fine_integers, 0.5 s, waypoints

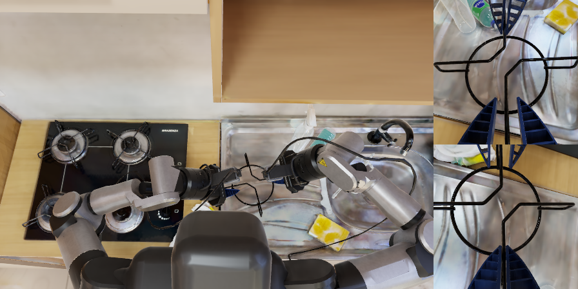R 335 -192 148, 5 47 -88, 96 21 16, 5. L 306 -68 145, 15 -69 -71, -98 -22 0, 25. Camera 23 -27 1203, 37 1 -93, 1 -100 -1
33459,-19196,14834,-17256,-22298,-5995,464,30581,-6819,14542,19816,-15782,8104,2480

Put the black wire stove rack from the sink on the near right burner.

33397,-19111,14927,-17239,-22255,-6094,4032,30629,-6961,14564,19808,-15761,8121,0
